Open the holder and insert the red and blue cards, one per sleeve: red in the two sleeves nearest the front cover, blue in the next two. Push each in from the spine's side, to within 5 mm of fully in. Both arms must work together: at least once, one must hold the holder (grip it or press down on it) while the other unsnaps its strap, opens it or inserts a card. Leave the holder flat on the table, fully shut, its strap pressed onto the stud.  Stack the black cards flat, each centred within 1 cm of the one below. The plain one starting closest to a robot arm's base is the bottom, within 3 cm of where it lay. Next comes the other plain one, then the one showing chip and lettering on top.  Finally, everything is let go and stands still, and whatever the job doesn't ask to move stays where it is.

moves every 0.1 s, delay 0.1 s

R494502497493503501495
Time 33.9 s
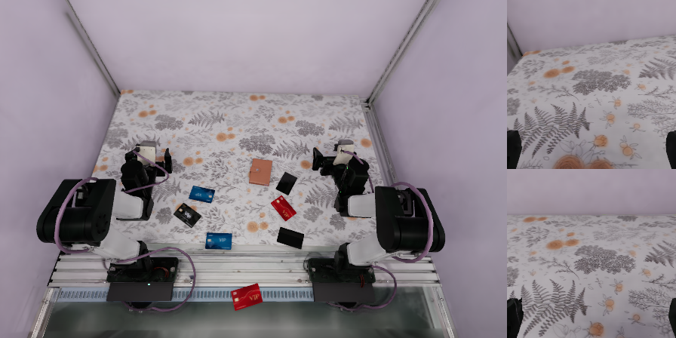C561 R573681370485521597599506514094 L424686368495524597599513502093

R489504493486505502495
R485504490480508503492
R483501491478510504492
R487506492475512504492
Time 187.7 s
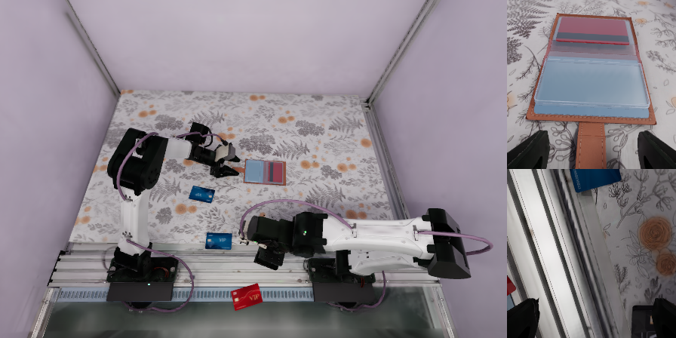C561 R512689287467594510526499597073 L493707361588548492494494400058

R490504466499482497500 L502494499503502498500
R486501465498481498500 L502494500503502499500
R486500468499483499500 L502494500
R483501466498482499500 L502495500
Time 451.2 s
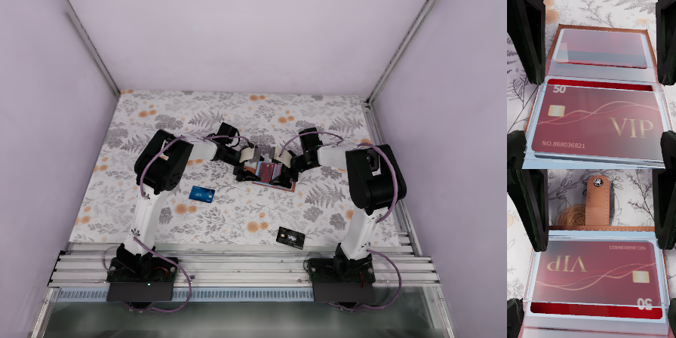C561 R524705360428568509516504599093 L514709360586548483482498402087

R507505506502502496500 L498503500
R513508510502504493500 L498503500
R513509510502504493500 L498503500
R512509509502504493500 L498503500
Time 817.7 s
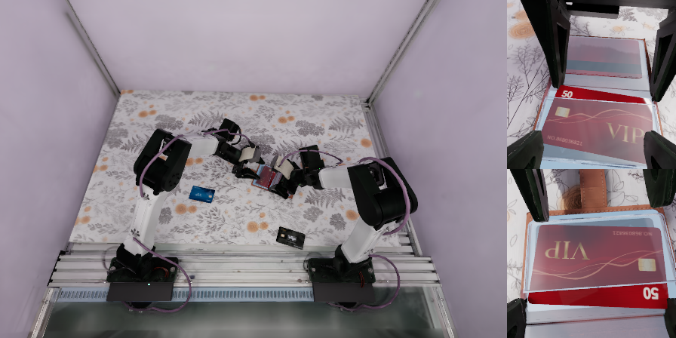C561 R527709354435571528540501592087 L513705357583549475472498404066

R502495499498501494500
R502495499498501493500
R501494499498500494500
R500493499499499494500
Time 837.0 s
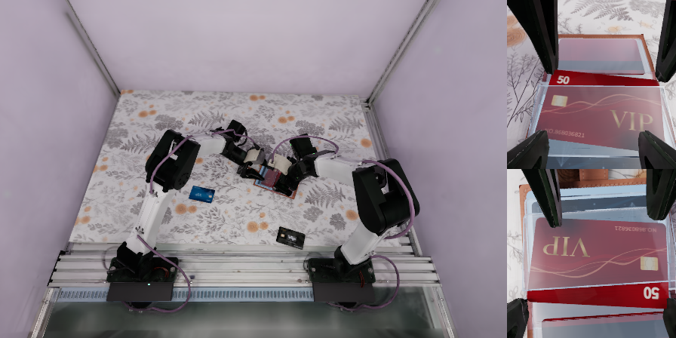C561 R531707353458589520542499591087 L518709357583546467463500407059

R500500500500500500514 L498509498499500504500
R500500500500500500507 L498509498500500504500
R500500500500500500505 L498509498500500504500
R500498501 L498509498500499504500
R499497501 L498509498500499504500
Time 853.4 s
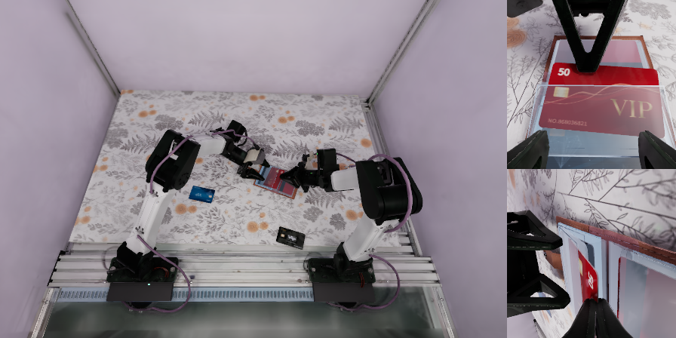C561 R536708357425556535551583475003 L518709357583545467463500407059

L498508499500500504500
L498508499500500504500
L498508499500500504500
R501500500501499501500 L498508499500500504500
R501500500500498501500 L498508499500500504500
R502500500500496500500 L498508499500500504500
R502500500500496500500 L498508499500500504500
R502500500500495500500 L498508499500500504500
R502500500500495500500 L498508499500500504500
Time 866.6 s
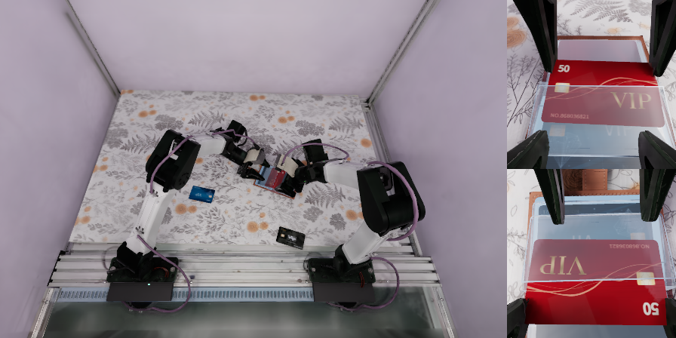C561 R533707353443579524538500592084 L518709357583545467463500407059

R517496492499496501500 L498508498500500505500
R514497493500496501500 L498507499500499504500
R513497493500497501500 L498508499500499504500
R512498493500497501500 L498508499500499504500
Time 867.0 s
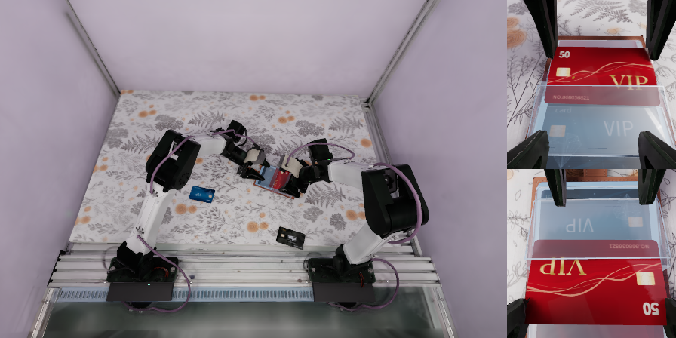C561 R536706352443579522537501593084 L518709357583545467463500407059

R512498493 L498508499500499504500
R510498494 L498508499500499504500
R509498494501498502500 L498507499500499504500
R509497494501498502500 L498508499500499504500
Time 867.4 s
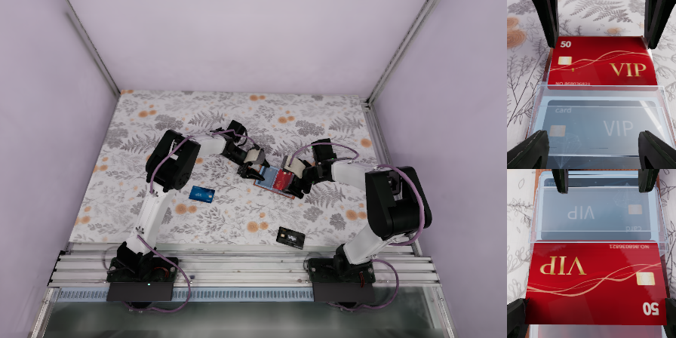C561 R539705351444580521536501593084 L518709357583545467463500407059

R510496494501498503500 L498508499500499504500
R509497494500498503500 L498507499500499504500
R507499494499498503500 L498507499500499504500
R504501494499498502500 L498508499500499504500
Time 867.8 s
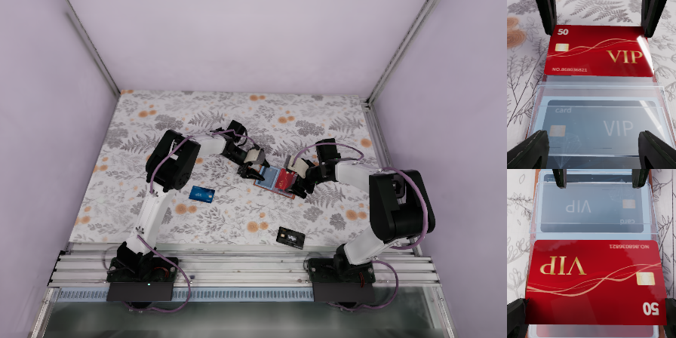C561 R541704351443579522536499593084 L518709357583545467463500407059

R502501495 L498508499500499504500
R502501496 L498507499500499504500
R502501496 L498508499500499504500
R502501496 L498508499500499504500
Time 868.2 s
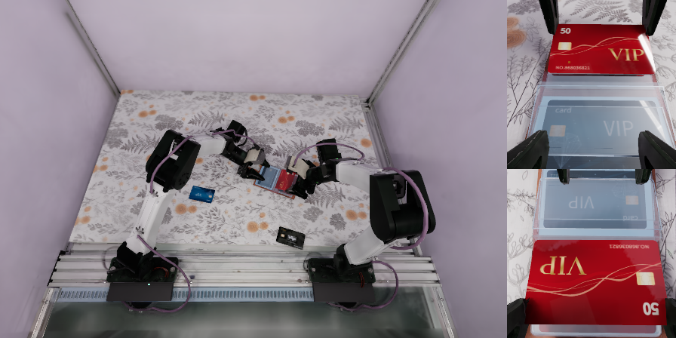C561 R541704350443580521535500594084 L518709357583545467463500407059

R501501497 L498507499500499504500
L498508499500500504500
L498508499500499504500
L498508499500499504500
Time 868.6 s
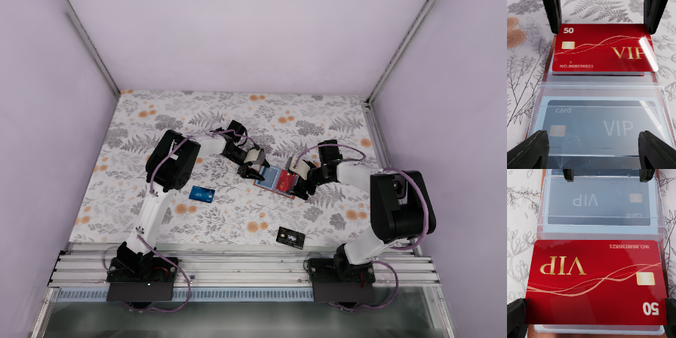C561 R542704349442579521534501594084 L518709357583545467463500407059

L498507499500499504500
L498507499500499504500
L498507499500499504500
R515498496500501501500 L498508499500499504500
R529497490500501502500 L498507499500499504500
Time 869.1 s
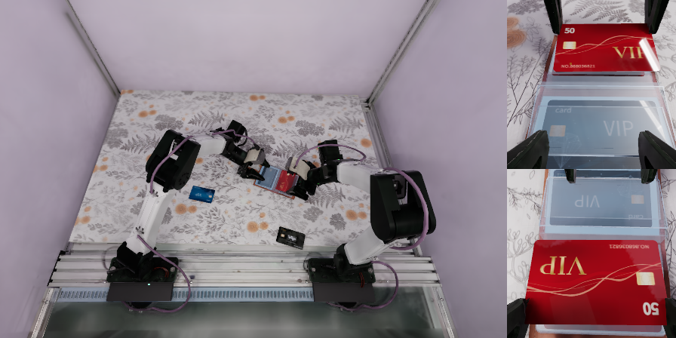C561 R542704349441578521534501594084 L518709357583545467463500407059

R535496488 L498507499500499504500
R536498483500498503500 L498507499500499504500
R534500480499495504500 L498508499500500504500
R531503479498495504500 L498508499500499504500
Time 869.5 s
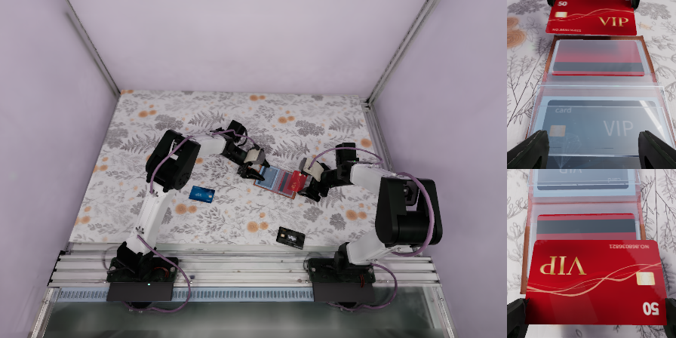C561 R554703347441577525538500592084 L518709357583545467463500407059

R530504479498495504500 L498507499500499504500
R523506479498494504500 L498507499500499504500
R520507480497494504500 L498507499500499504500
R517508482497495504500 L498508499500499504500
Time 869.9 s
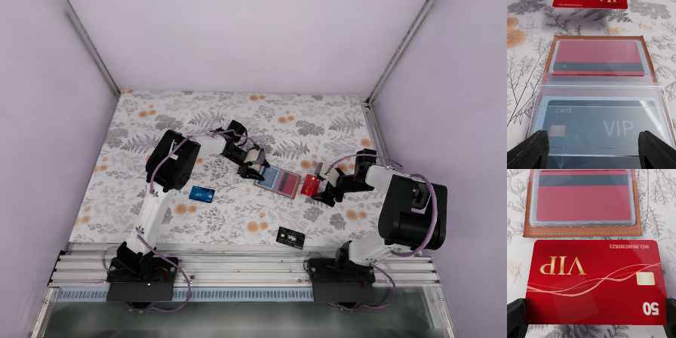C561 R565703344439575526538499593084 L518709357583545467463500407059

R510506486497495503500 L498507499500499504500
R503507491498496503500 L498507499500499504500
R498509495498496503500 L498508499500499504500
R497511497497497503500 L498508499500499504500
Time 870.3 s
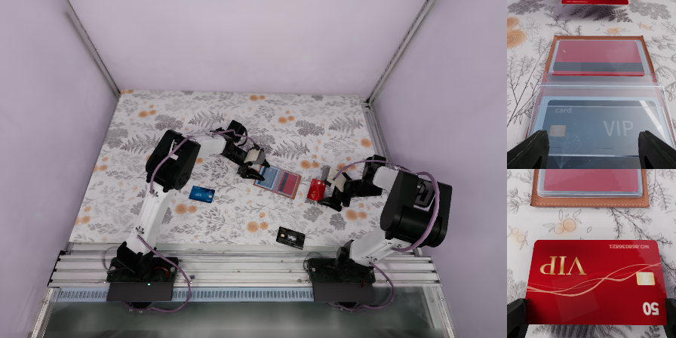C561 R569705340437574524535499594084 L518709357583545467463500407059

R497512497497499503500 L498507499500499504500
R498510498498499502500 L498508499500499504500
R498507499 L498508499500499504500
R498506499 L498507499500500504500
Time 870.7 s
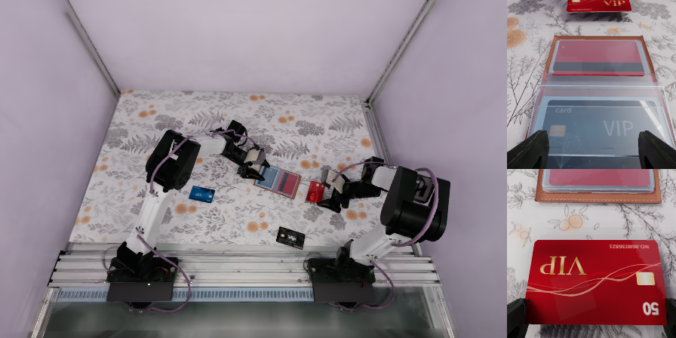C561 R569707340436574522534501594084 L518709357583545467463500407059

R498507498498500502500 L498507499500500504500
R498509498498500502500 L498507499500499504500
R498511497497500502500 L498507499500499504500
R498511497497500502500 L498508499500499504500
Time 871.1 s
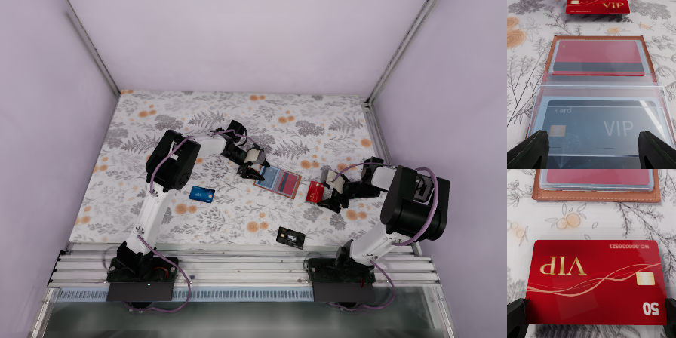C561 R569708340436574522534501594084 L518709357583545467463500407059

R498509498498500502500 L498508499500499504500
R498507498 L498508499500499504500
R498505498 L498507499500499504500
R498505498497500502500 L498508499500499504500
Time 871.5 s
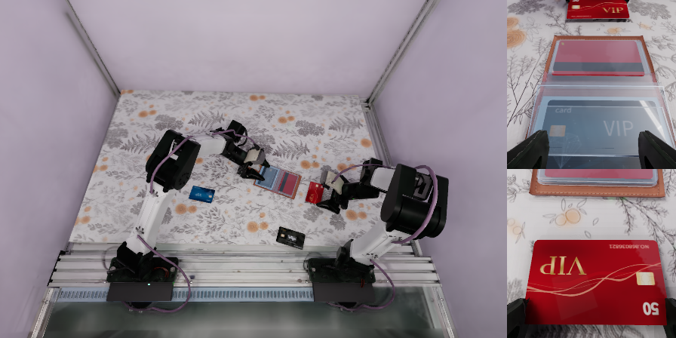C561 R569709340436573522534501594084 L518709357583545467463500407059

R498505497497500502500 L498508499500499504500
R498504497497500502500 L498507499500499504500
L498507499500499504500
L498508499500499504500
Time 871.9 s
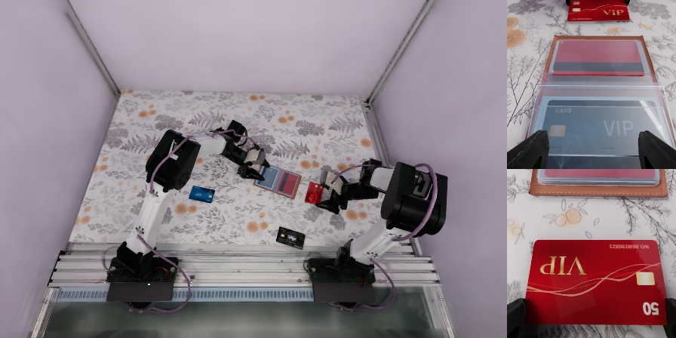C561 R569710340435572522534502594084 L518709357583545467463500407059

L498507499500499504500
L498507499500499504500
L498507499500499504500
L498507499500499504500
L498507499500499504500
L498507499500500504500
L498507499500500504500
L498507499500499504500
R501501499499500499514 L498507499500499504500
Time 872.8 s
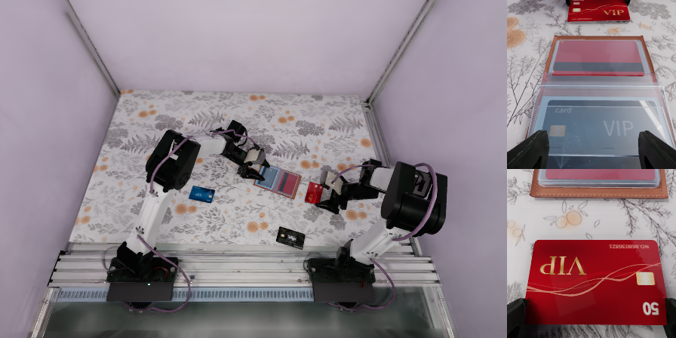C561 R568710340434572522533502594084 L518709357583545467463500407059

R501501499499500499509 L498507499500499504500
R501501499500500499508 L498507499500499504500
R502501500 L498507499500499504500
R502501500 L498507499500499504500
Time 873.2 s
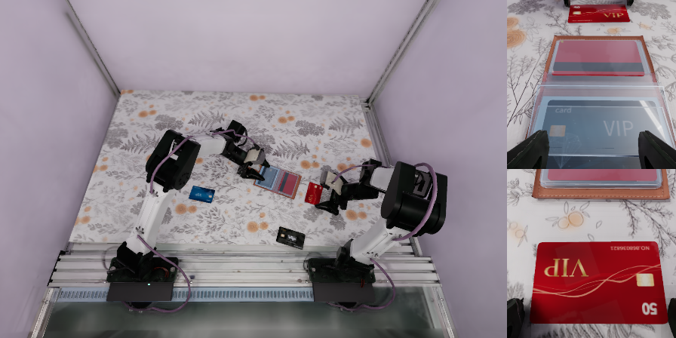C561 R568710340434572521533503594092 L518709357583545467463500407059

R502501500 L498507499500499504500
R502501500 L498507499500499504500
R502501500 L498507499500499504500
R502486500 L498508499500499504500
R501471500 L498507499500499504500
R501472500 L498508499500499504500
R499474503 L498507499500499504500
R498484502 L498507499500499504500
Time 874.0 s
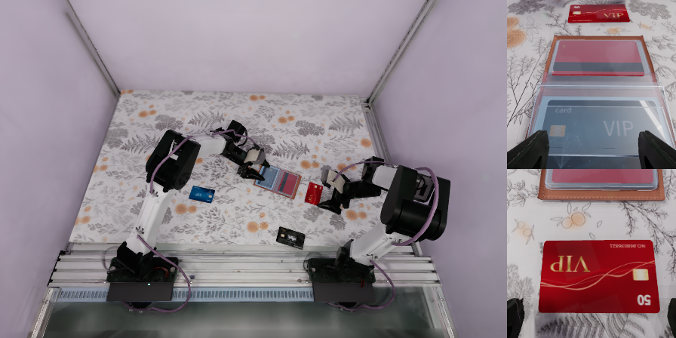C561 R569706339436574520533503594092 L518709357583545467463500407059

R497489501500500503500 L498507499500500504500
R497490503502500503500 L498507499500499504500
R497489504503500503500 L498508499500499504500
R497490505503500503500 L498507499500499504500
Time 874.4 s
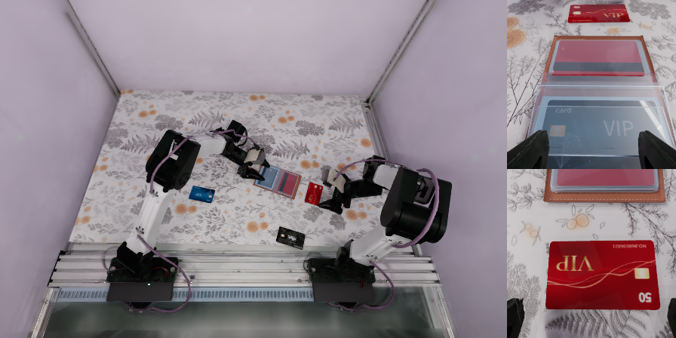C561 R569705338436575519533504594092 L518709357583545467463500407059

R497491505503500503500 L498507499500499504500
R497492505503500503500 L498507499500499504500
R497494503503500502500 L498508499500499504500
R497497501 L498508499500499504500
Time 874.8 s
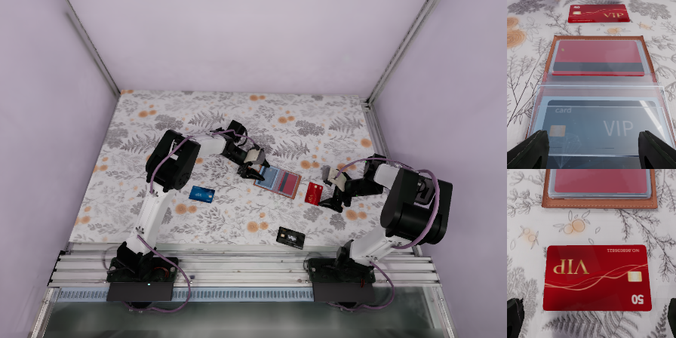C561 R569703339436574520533503594092 L518709357583545467463500407059

R498499500 L498507499500499504500
L498507499500499504500
R499502499 L498507499500499504500
R500503499 L498507499500500504500
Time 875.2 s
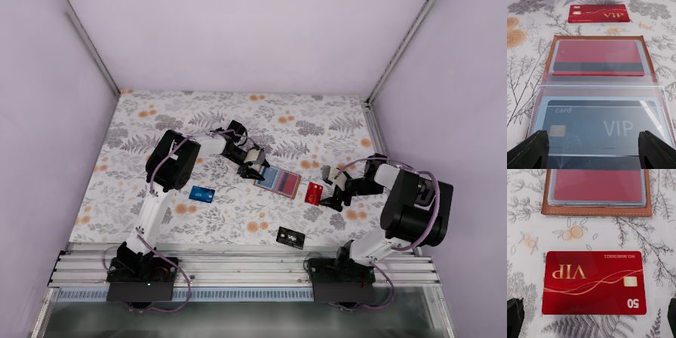C561 R569702340435573522533502594092 L518709357583545467463500407059

R500503499 L498507499500499504500
R500503499 L498507499500499504500
R500503499 L498507499500499504500
R500503499 L498507499500499504500
R500503498 L498507499500499504500
R486501503 L496507500500499504500
R472499509498500499500 L494506501500499504500
R469497511 L493506501500499504500
R465493516499501497500 L492506501500499504500
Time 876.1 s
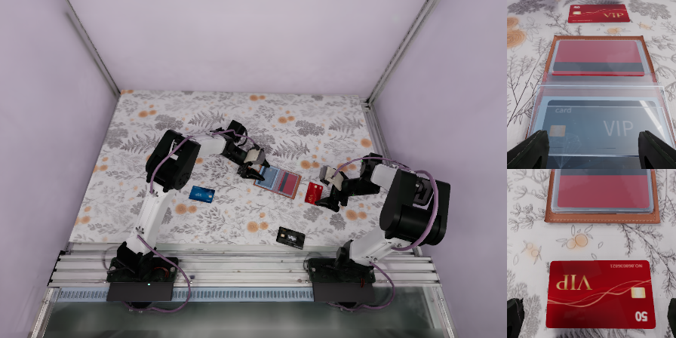C561 R564703340434573519532504595092 L518709357583545467463500407059

R467492519500504496500 L490506502500499504500
R472494518500504495500 L490507502500500504500
R471494520501504495500 L489507501500500504500
R475494521501505494500 L489507501500500504500
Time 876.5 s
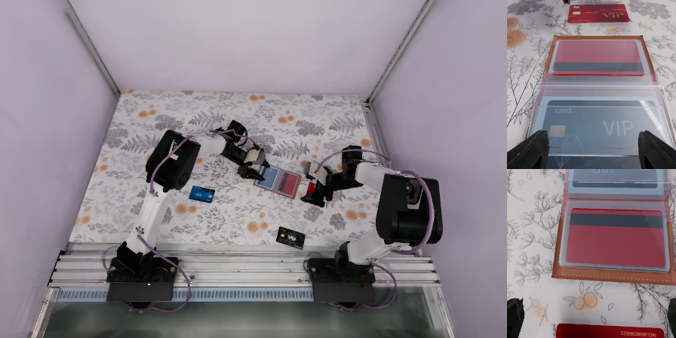C561 R552702343434573516530506595092 L518709357583545467463500407059

R475493523502505494500 L488507502500499504500
R483492522503504495500 L488507502499499504500
R487492524504505495500 L488507502499499504500
R490493523504504495500 L488507502499499504500
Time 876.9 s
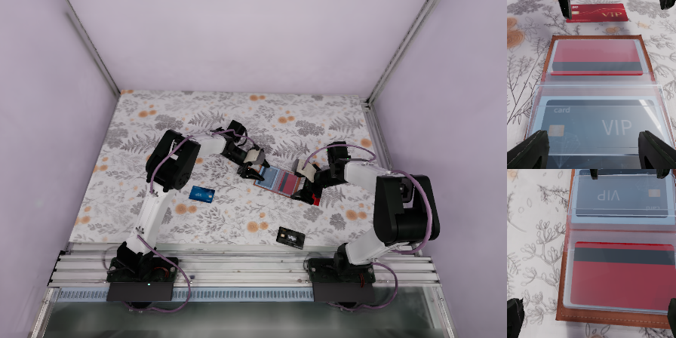C561 R544701345436575515531508595092 L518709357583545467462500407059

R488494521504503495500 L489507502500499504500
R488495520504502495500 L489507502500499504500
R491496519504503496500 L489507502499499504500
R492496518504502496500 L489507502499499504500
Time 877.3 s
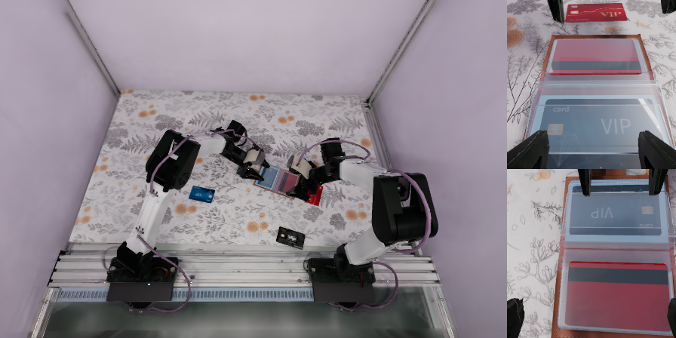C561 R540700347437576516532508594092 L518709356582545466462500407059

R492496518504502496500 L489507502499499504500
R492495519505502496500 L490507502499499504500
R492495519505502496500 L490507503499499504500
R495495517505502496500 L490507503499499504500
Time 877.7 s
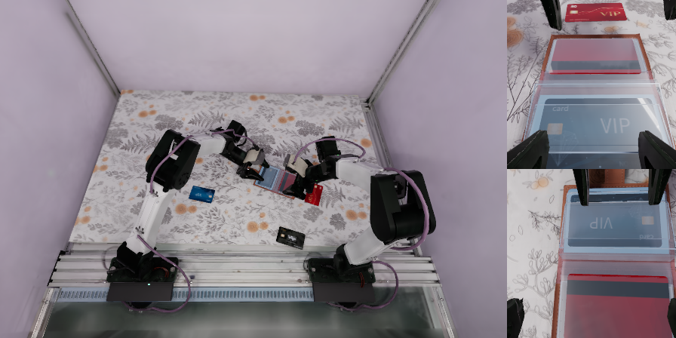C561 R538700348438577515533508594092 L517709356582546466462500407059

R497496516505502496500 L490507503499499504500
R499496515505501497500 L490507503500498504500
R499496515505501497500 L490507503499498504500
R499496514505501497500 L490507503499498504500
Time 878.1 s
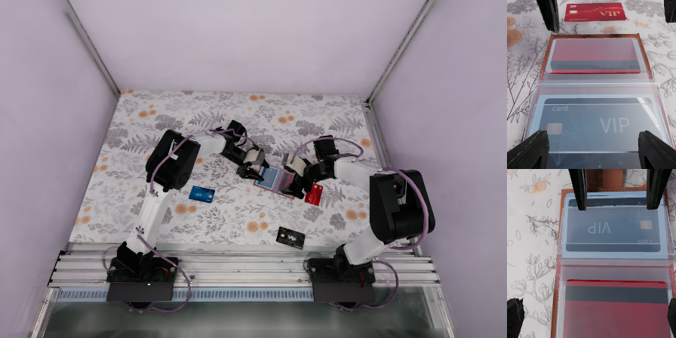C561 R537700349438577516534508594092 L517709356582546466462500408059

R499496514505501497500 L490507503499498504500
R499496513505501498500 L490507503499498504500
R500497509503500498500 L490507503499498504500
R501500504 L490507503499498504500
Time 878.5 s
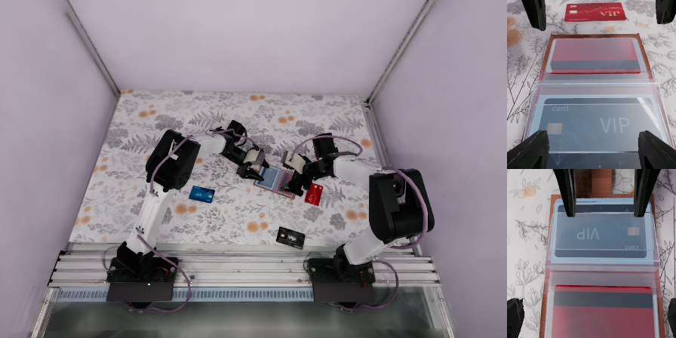C561 R537699352440578519535504594092 L517709356582546466462500408059

L490507503499498504500
R500501498 L490507503499498504500
R500501497 L490506503499498504500
R500500498 L490506503499498504500
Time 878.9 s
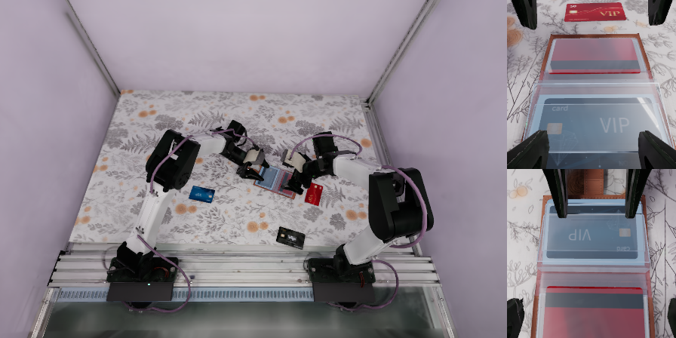C561 R537699353441578520535503594092 L517709356582546466462500408059

R500500498 L490507503499498504500
R500500498 L491507502499498504500
R500501498 L491507503500498504500
R500500498 L491506503500498504500
R500500498 L490507503499498504500
R500500498 L490507503499498504500
L491506503500498504500
L491507502500498504500
L491506503500498504500
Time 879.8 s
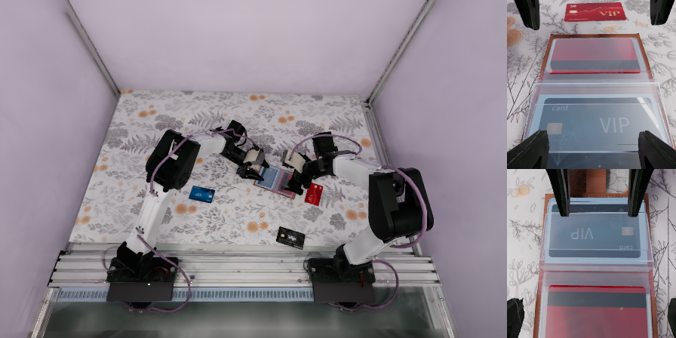C561 R537699352441578519535503594092 L517709356582546466462500408059

L491506503499498504500
L491491503500498504500
L491477503500498504500
L491477503500498504500
L491478503500498504500
L494478503
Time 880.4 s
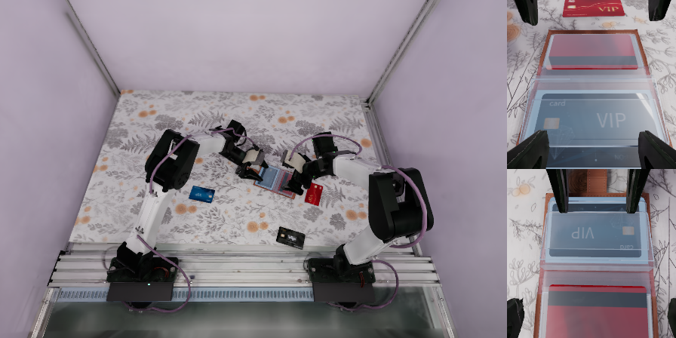C561 R537699352441578519535503594092 L516709356581549466462499407059

L497476504
L497475503
L497475503
L498476504
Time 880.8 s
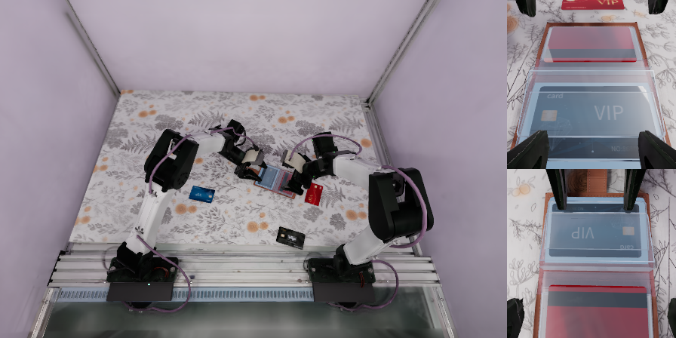C561 R537699352441578519535503594092 L515709356579551466463497407059

L501477505501500496500
L504478506502500494500
L507479507504501493500
L509480507505501492500
